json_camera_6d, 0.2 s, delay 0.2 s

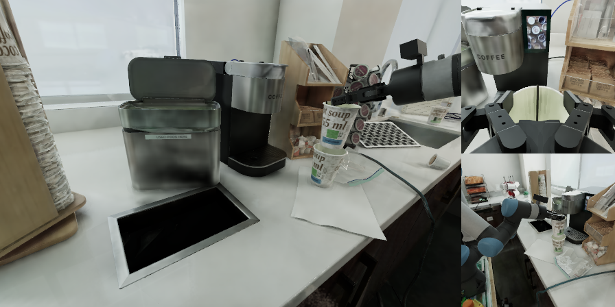R 287 -137 524, -62 2 79, 76 -23 60, 67. Camera 332, 5 -91 -42
{"arm": {"position": [0.287, -0.137, 0.524], "rotation": [-0.198, -0.972, -0.127, 0.762, -0.234, 0.604], "gripper": 0.067}}

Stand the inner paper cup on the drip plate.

{"arm": {"position": [0.279, -0.139, 0.521], "rotation": [-0.198, -0.971, -0.133, 0.763, -0.238, 0.601], "gripper": 0.067}}
